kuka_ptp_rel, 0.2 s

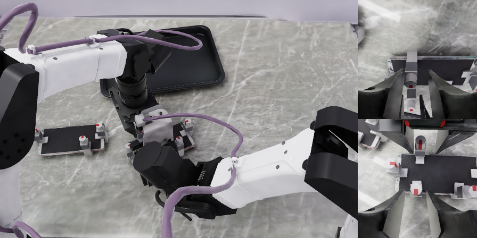R joints 69 105 47 22 35 23, 235 65 56, 77 42 -48, 47 -88 -1, 35. L joints -34 114 85 -55 -9 -59, 311 89 56, 17 6 -98, 42 -91 2, 35. Camera -116 2 711, 57 0 -82, 0 -100 0

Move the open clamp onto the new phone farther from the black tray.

R: PTP_REL {A1 0.05, A2 0.10, A3 -0.03, A4 0.20, A5 0.05, A6 0.04}
R: GRIP(33.7)
L: PTP_REL {A1 0.05, A2 0.03, A3 0.04, A4 -0.05, A5 0.31, A6 0.41}
L: GRIP(36.3)
